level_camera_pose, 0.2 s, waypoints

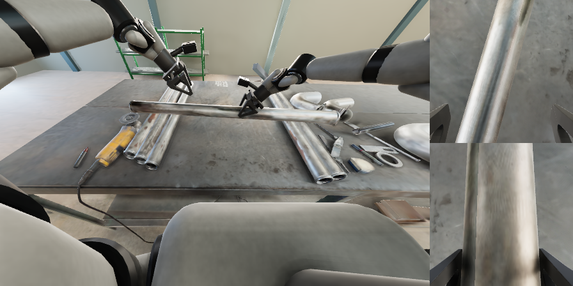R 122 290 481, -64 77 -1, 10 9 99, 56. L -96 187 478, 58 81 12, 18 2 -98, 77. Base. Camera 462, 1 72 70, 100 -2 0
R531573370436577499510509599056 L476547369558581512518502402077 B500500500

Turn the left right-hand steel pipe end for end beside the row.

R528572370436577498506508600015 L479547370559580509514501401078
